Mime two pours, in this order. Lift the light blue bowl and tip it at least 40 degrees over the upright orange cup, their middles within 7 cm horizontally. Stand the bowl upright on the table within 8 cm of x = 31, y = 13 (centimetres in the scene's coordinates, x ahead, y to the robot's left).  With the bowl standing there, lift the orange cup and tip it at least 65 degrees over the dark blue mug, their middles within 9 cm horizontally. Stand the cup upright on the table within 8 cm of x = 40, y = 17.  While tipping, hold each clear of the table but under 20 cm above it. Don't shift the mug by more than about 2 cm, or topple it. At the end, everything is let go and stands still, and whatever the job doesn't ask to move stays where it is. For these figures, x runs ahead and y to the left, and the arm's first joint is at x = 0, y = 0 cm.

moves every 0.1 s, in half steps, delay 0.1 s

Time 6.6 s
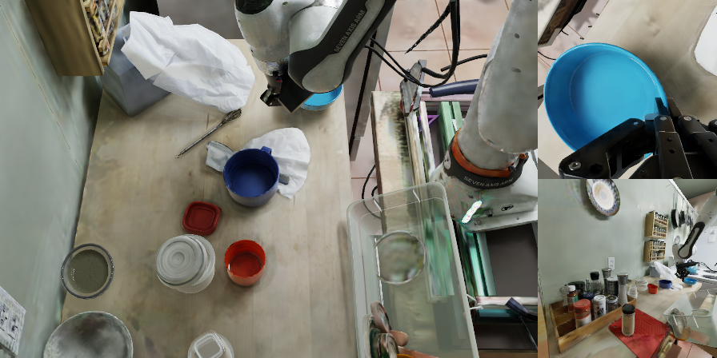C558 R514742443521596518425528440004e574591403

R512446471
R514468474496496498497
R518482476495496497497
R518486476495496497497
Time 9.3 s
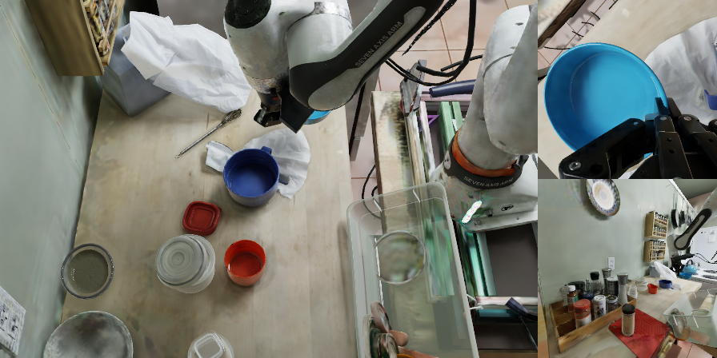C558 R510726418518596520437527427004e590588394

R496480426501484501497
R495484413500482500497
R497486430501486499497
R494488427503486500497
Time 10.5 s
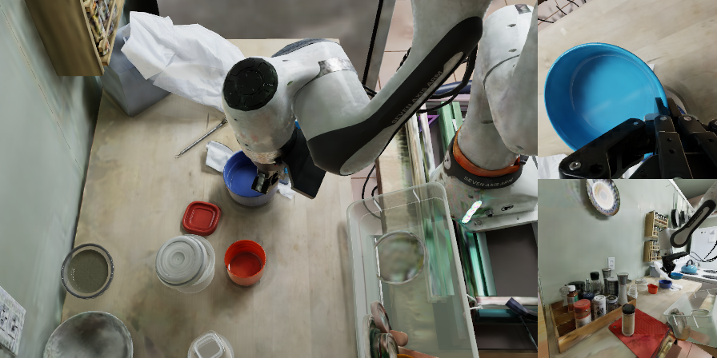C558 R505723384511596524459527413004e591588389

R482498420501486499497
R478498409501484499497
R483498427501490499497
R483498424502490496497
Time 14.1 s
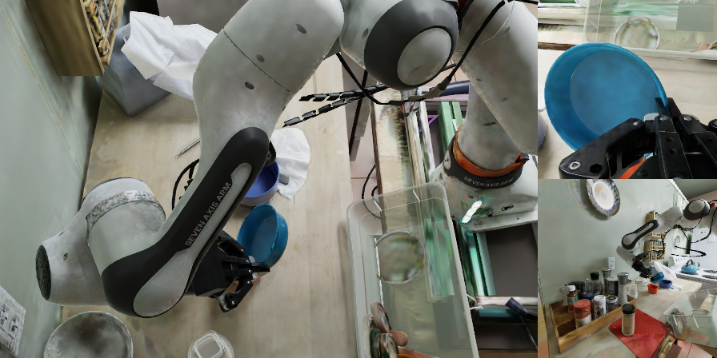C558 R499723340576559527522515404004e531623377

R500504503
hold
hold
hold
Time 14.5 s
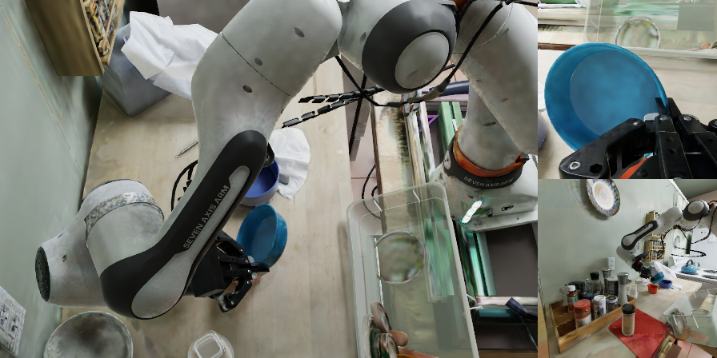C558 R499723340577558527522516404004e531623377

hold
hold
hold
hold
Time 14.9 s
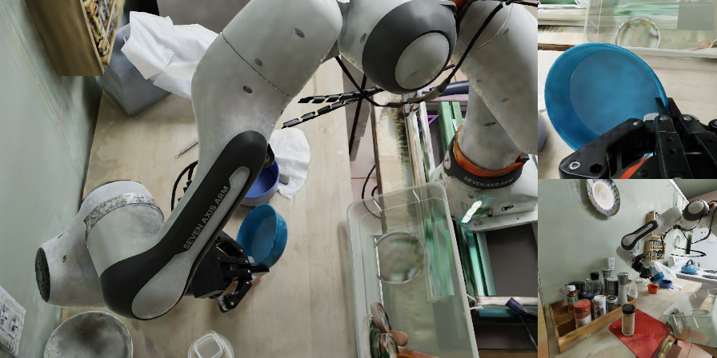C558 R499723340576559527521517404004e531623377

R500498500500500508497
R500498500501500516497
R500500500500500530497
R503500503500500543497
R508498509501500552497
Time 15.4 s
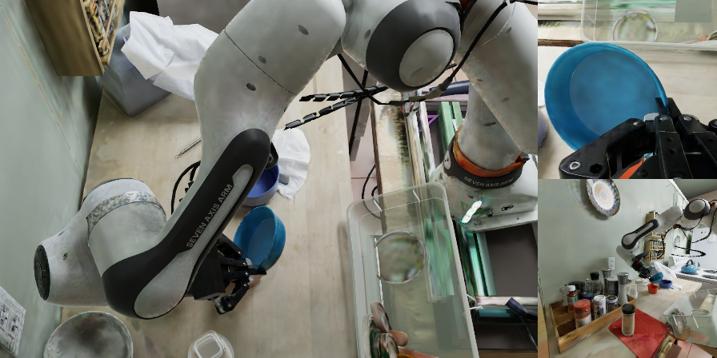C558 R497724339573563526519518403004e533621377

R512494516502500557497
R518494527505502560497
R522496534507504558497
R536498546508504560497
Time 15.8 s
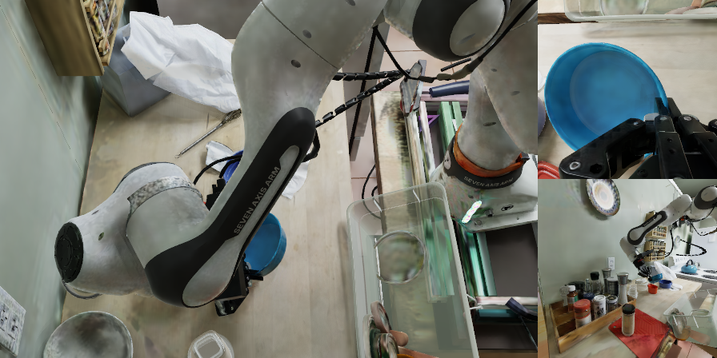C558 R496723337557579523510521403004e544609378

R545500556508504560497
R561500572509504559497
R573498582509504559497
R578500588511504560497
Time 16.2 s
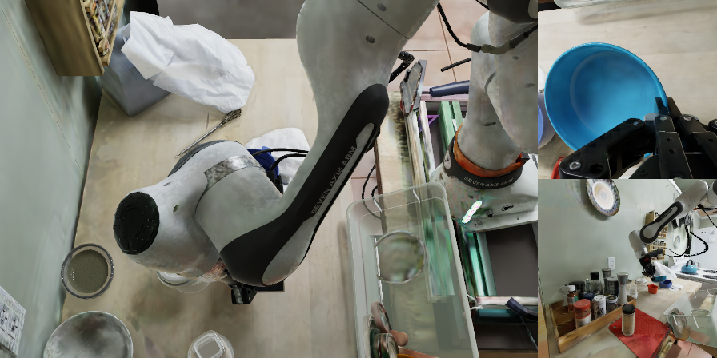C558 R501724342535591522496525403004e563597381

R580504590511504560497
R572524581510504553497
R564544572509502546497
R545568554507500532497
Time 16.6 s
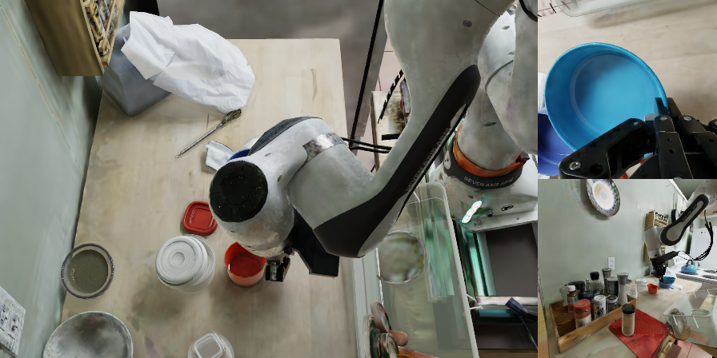C558 R509726351516596524485527405004e579590384

R529580536506496522497
R516578521503494513497
R505562509501494507497
R498554504500494506497
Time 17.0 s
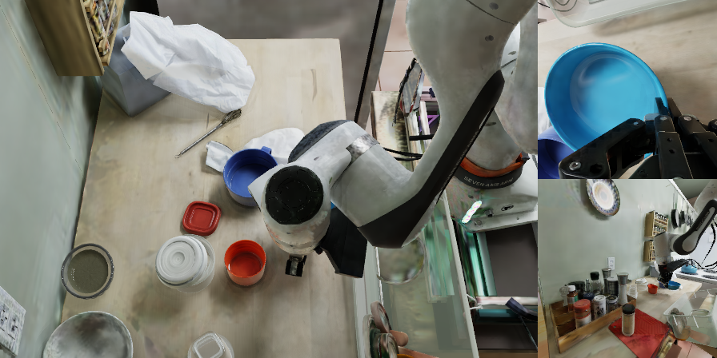C558 R515736356508596527481528406004e582590384

R494548502500492506497
R493544501500492506497
R497540500500492503497
R497534500500492503497
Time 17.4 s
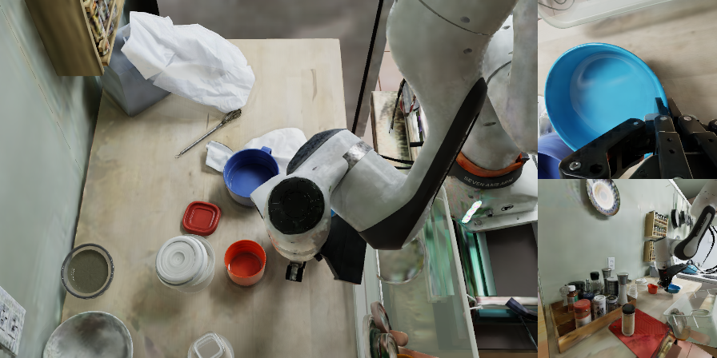C558 R515742357507596527480528406004e577591384

R496530498498492504497
R493526498498492504497
R492526497498492504497
R493526498498492504497
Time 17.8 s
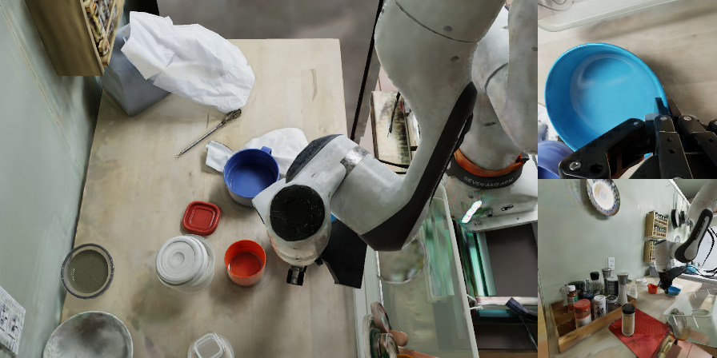C558 R515746357507596528480529406004e573592383

R492520497498492504497
R492514497497492503497
R490508498497492503497
R489506497497492503497
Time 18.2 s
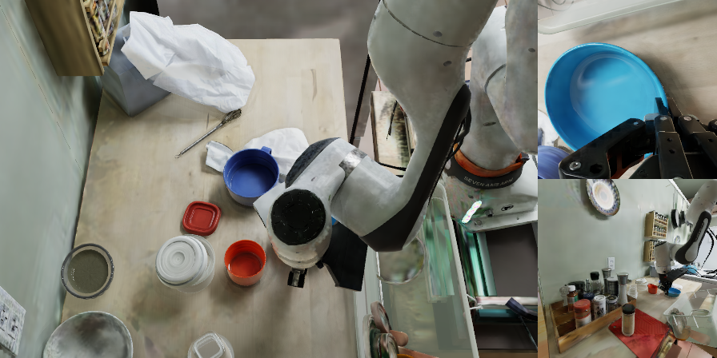C558 R516748357507596528480529406004e571593383

R489504497498492504497
R489504497498492504497
R493504498499492501497
R497504497
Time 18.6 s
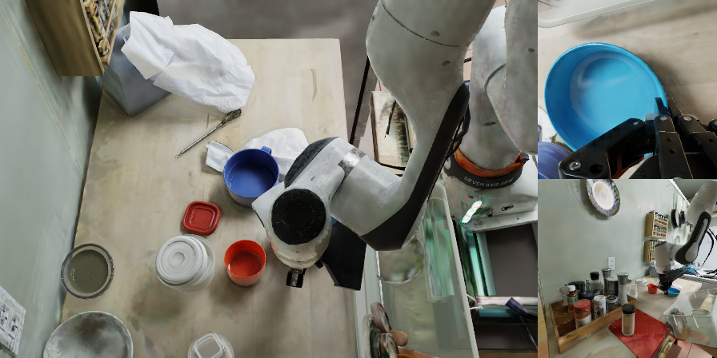C558 R515748357506596528481528406004e570593383

R500504497
R502504496
R502504496
R502504496
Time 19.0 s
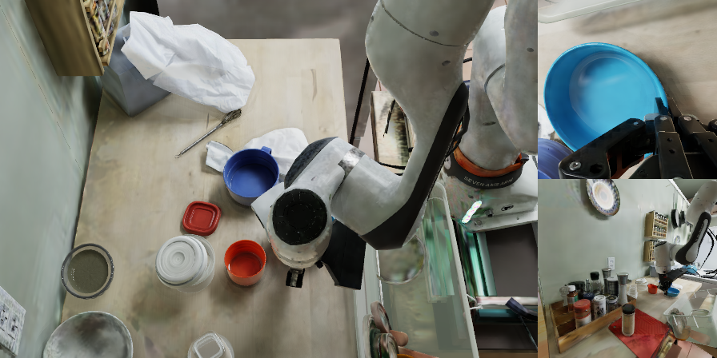C558 R514748357505596528482528406004e570593383

R502504496
R502504496
R500504497
R500504497
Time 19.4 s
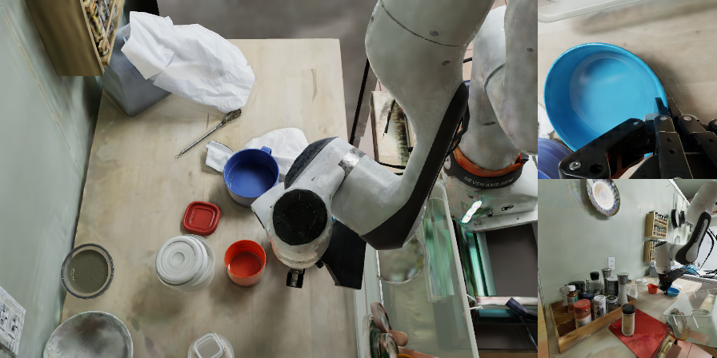C558 R514748357505596528483528406004e570593383

R501504499
R501502499499500501522
R501502499499500501522
R501502499500502500521
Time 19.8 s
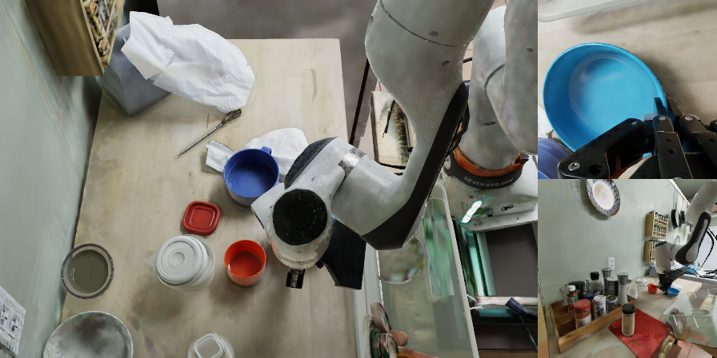C558 R514748356505596527483527405011e570593383

R502498506503502500511
R501492507
R498490507
R498490507
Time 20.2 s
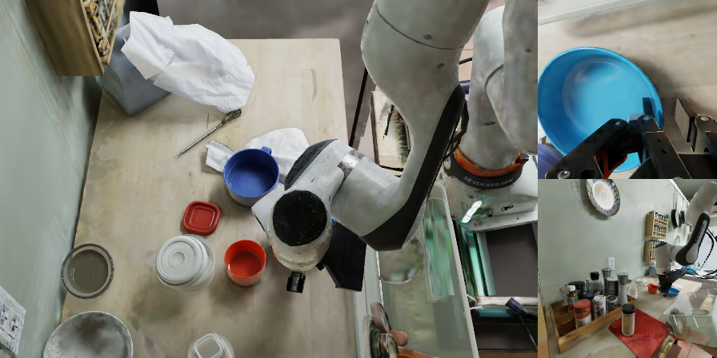C558 R515750356505596526483527405027e569594383

R498490507
R498490507
R500492506
R501494504
R503496503
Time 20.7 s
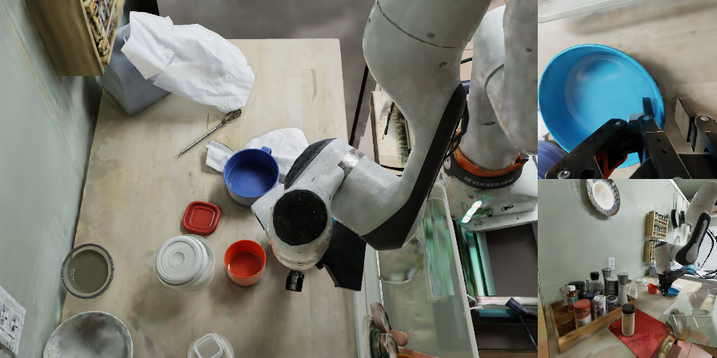C558 R514749356505596527483527405027e569593383

R503484497
R502472493
R501452483
R503436476
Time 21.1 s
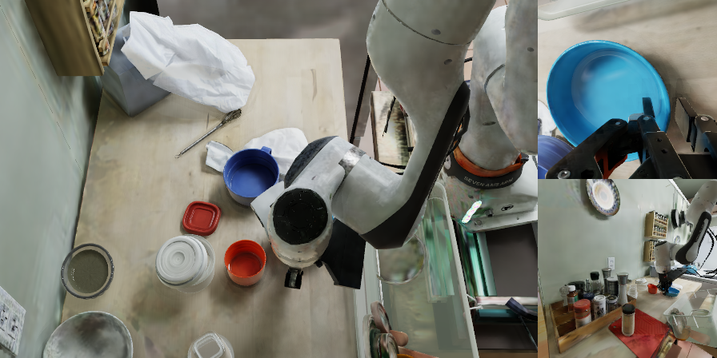C558 R513747357504596528482529406027e571593383

R491436468493500498500
R478442466490502498500
R454456463486506499500
R434468459482510498500
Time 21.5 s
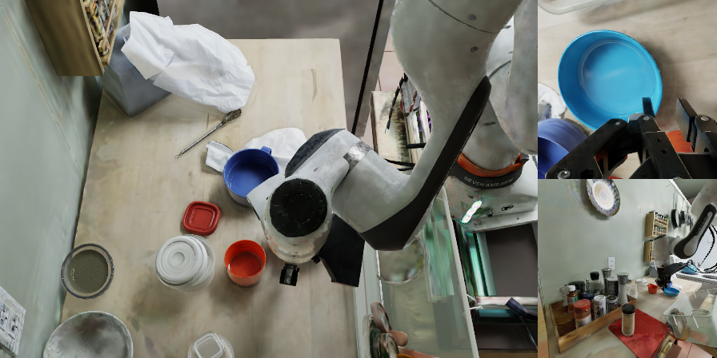C558 R511738354503596527479527406027e578591384

R430478461480512499500
R426486465479512497514
R428494468479512495514
R435500467481510493511
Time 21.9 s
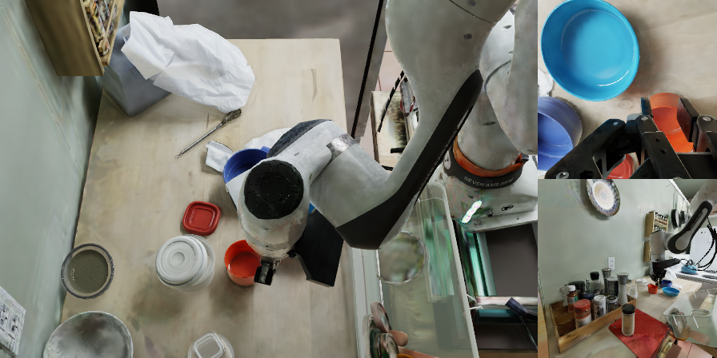C558 R500731350500598520472519406039e578591384

R442504468482508495500
R452506470485506495500
R465510472486504494500
R470510476486504494500
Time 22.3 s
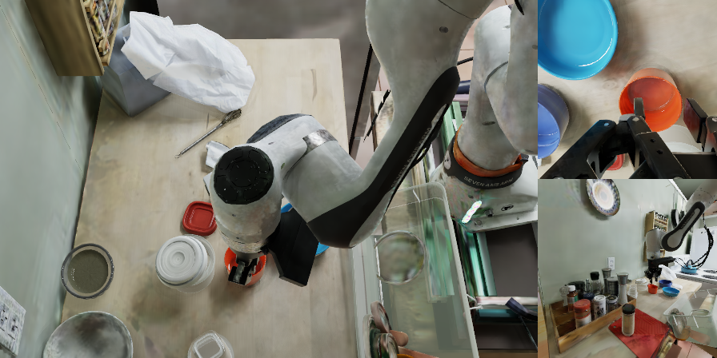C558 R493730348500599515468514406041e574591384

R476510479489504494500
R476510482489502494500
R476510482489502494500
R478510482489502494500
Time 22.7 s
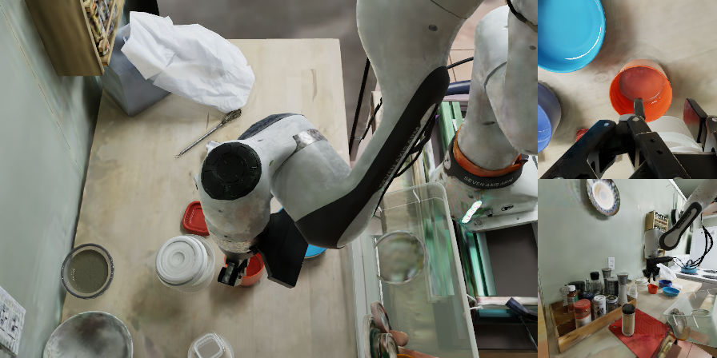C558 R489729346500599512466512407041e572592384

R478512482489502494500
R484514485490502495500
R488514487492500494500
R492516488492500494500
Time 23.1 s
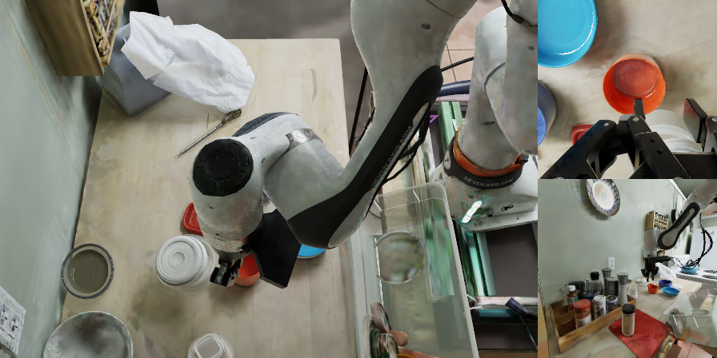C558 R487728346500599511465510407041e571592385

R495516488492500494500
R495516488492500494500
R495514488492500494500
R494514490493498495500
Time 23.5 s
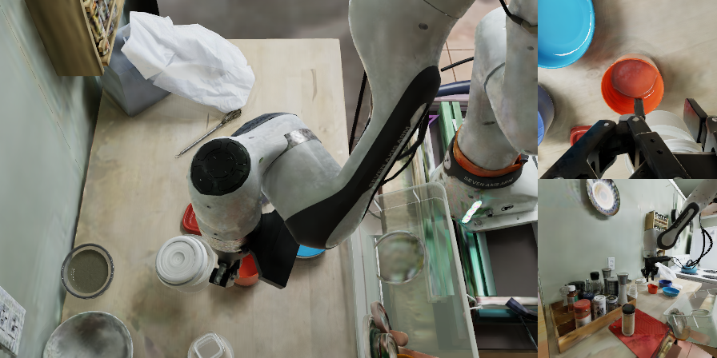C558 R487729345501600510465509407041e570593385

R493510493
R496506496
R497502497
hold
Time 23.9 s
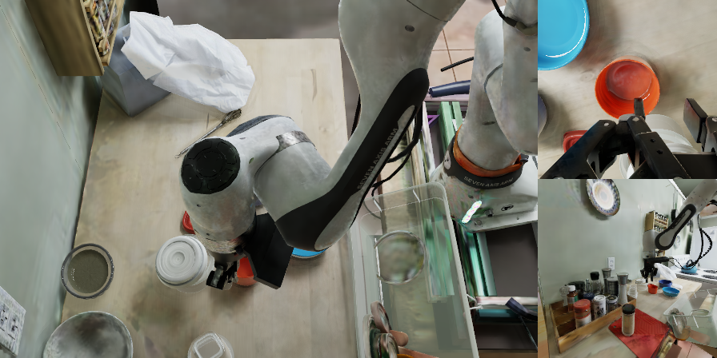C558 R487730344503600508466508406041e568593384

hold
hold
hold
hold
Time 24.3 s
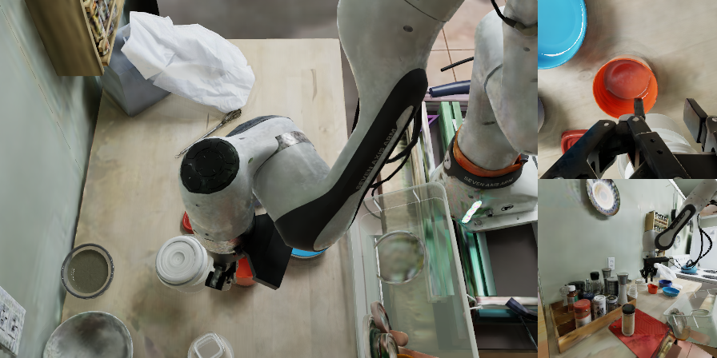C558 R486730344503600507466508406041e568594384

hold
R503516503
R503534503
R504564504
R504590507
R502594511
R501590510
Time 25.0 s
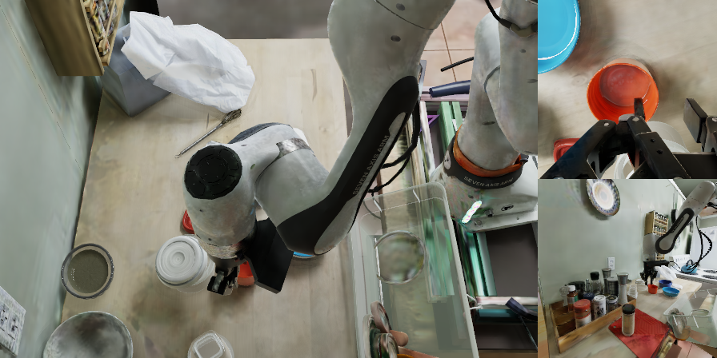C558 R486737344503600506466506406041e564595384

R500566506
R500544503
R499524499504502502460
R499510499505502503460
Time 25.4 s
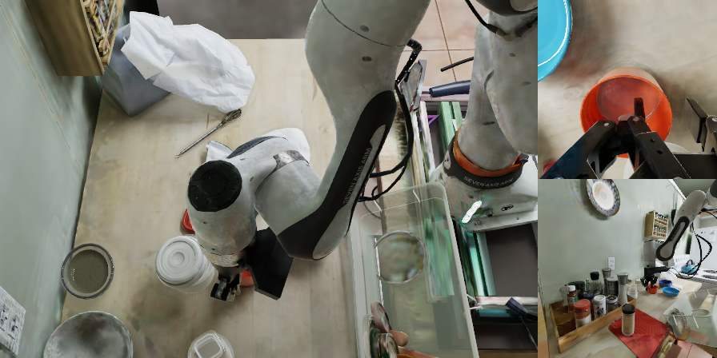C558 R487747345504600505466506406039e557599384

R496504498505502503463
R496504498505502503473
R496504501505502503483
R496504501505502503492
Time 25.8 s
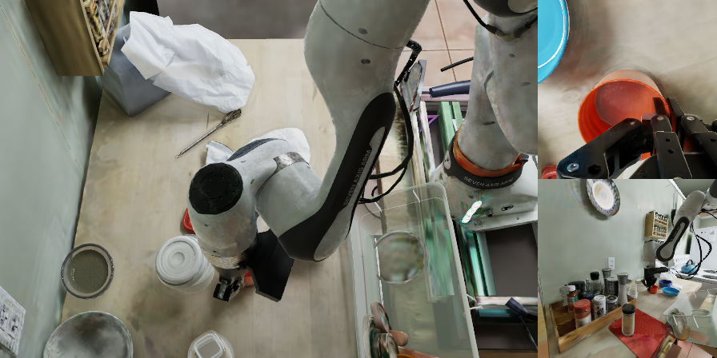C558 R487747345503600506466507406004e556599384

R499504501
R500504500
R500504500
R500504500
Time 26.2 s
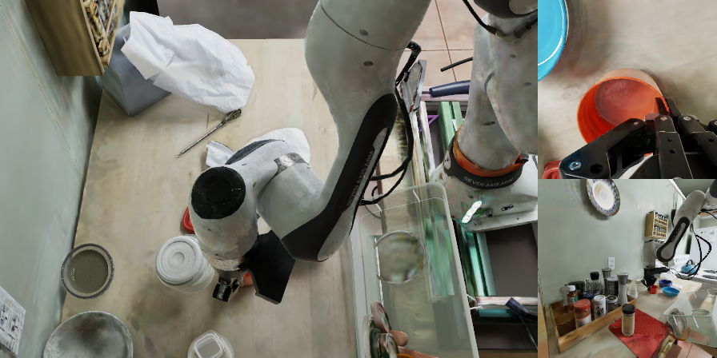C558 R487747345502600508465508407004e556599383

R500504500
R500504500
R500504500
R500492500
R503480500
R508448503
R515418508
R523402511
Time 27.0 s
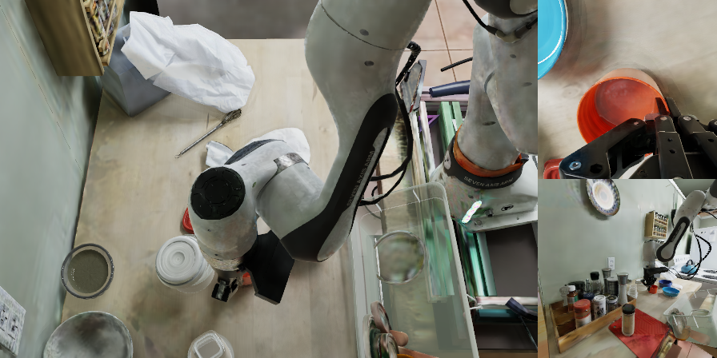C558 R486745345502600508464508407004e559598384

R530396513
R530418513
R532446515
R530470513
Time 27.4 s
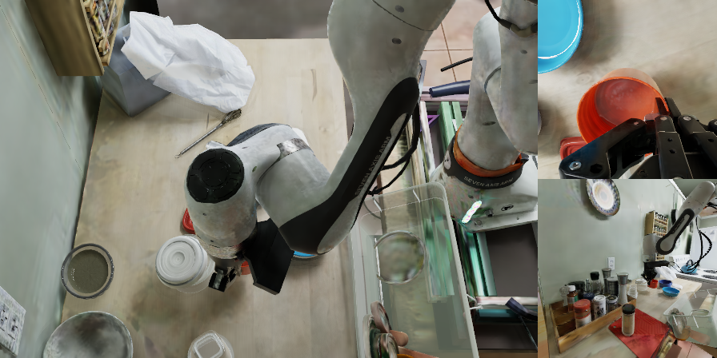C558 R486735345501600509464508407004e565595384

R529484512
R526486509
R522484507
R518484508
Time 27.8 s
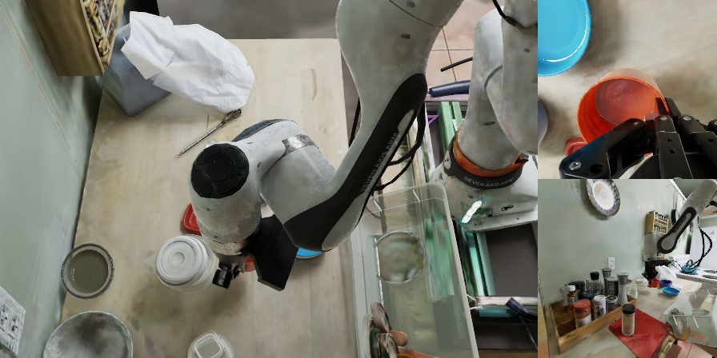C558 R488734346502600508464508407004e568594384

R512486508
R507490505
R504496502
hold
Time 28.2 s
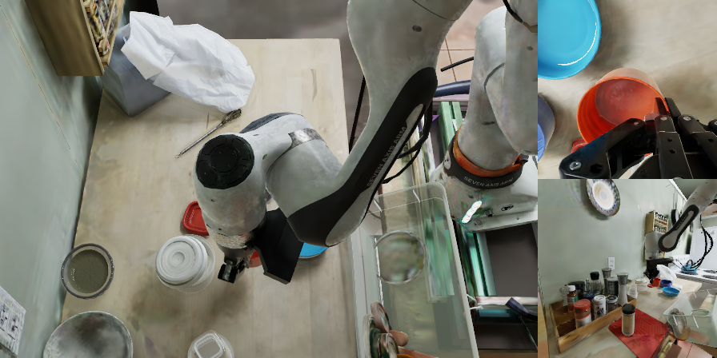C558 R490732347502600508465508407004e571593385

R497504497
R496504498
R495504497
R495504497
R495504497
R495504497
R495504497
R495504497
R495502497
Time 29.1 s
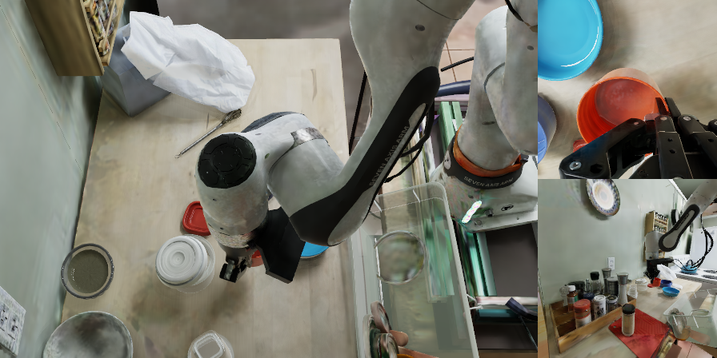C558 R491732347503600508465508407004e571592385

R495502497
R495500497
hold
hold
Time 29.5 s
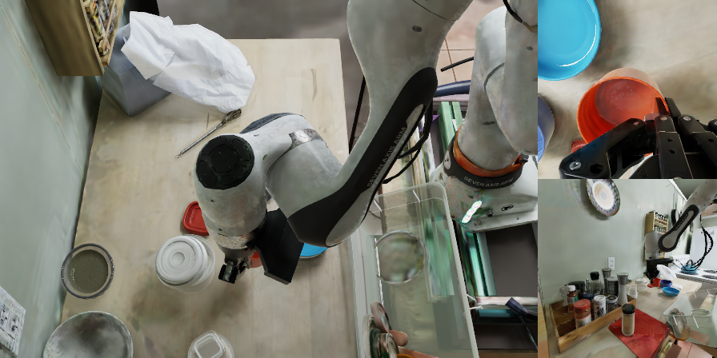C558 R490732347503600508465508407004e570593385

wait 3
R499494514
R498490528500502500497
R495478555500504500497
R496466576499506499497
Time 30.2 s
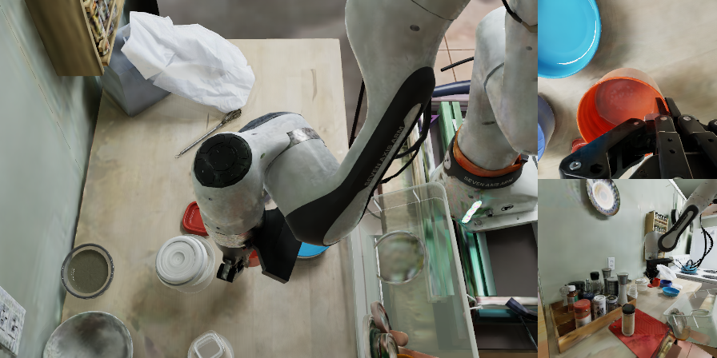C558 R489732348503600507464508407004e570593385

R499460586497508500497
R505454592492508500497
R510454595487508501497
R514456597483506502497
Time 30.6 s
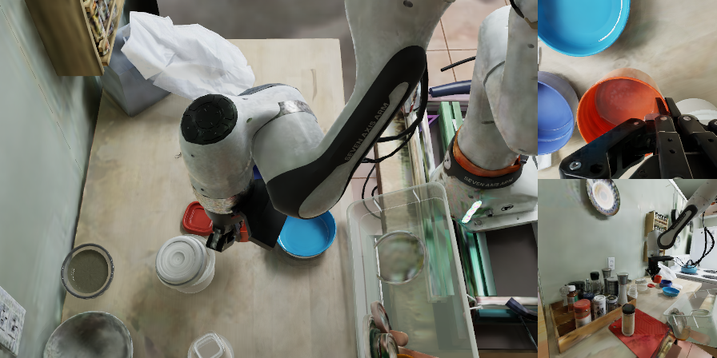C558 R485728361504600503459504409004e574591388

R518466575486504502497
R518470575477506502497
R517474570470506503497
R516478563470506503497
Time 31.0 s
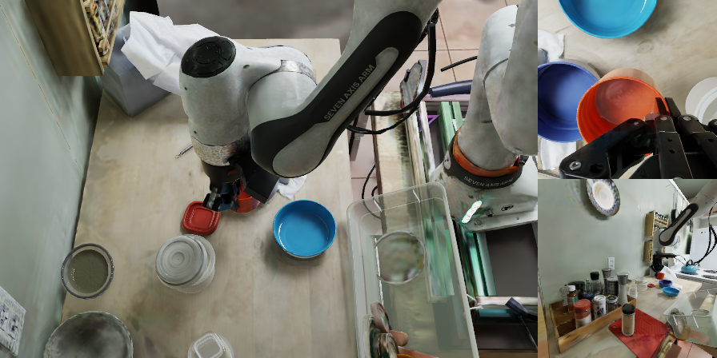C558 R485724371503600494456496410004e578590390

R515478562464508505497
R515478550459508505497
R516482534469506504497
R517480522464504505497
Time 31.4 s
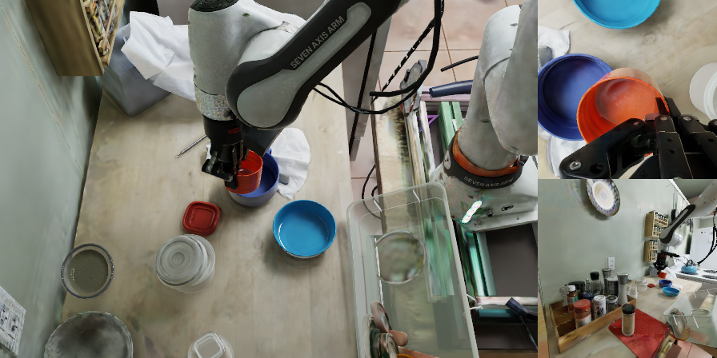C558 R484722381500596473451477416004e581589393

R518480511460504506497
R517478504451502509497
R516476509449500508497
R515480511446500508497
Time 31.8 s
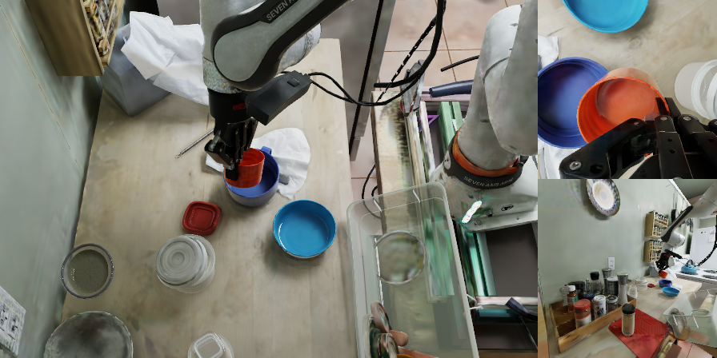C558 R485720382497589455451460423004e581589395

R509482510446500508497
R504488510446500508497
R498492510446500508497
R495496512446500508497
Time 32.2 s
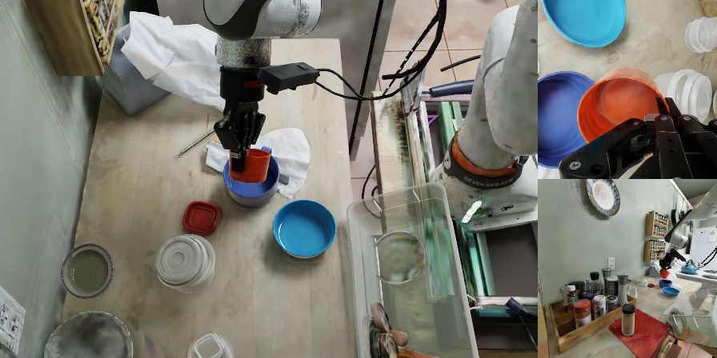C558 R487717383494574433452438437004e578590399

R494500514446500508497
R492502515446500508497
R493504517444500507497
R492506515452500506497
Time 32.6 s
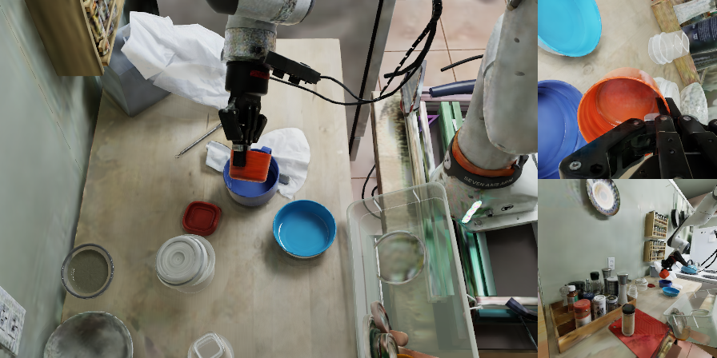C558 R488715385491549413456420459004e567594405

R494508514461500505497
R492508509476500503497
R493504504486500502497
R494498500493500501497
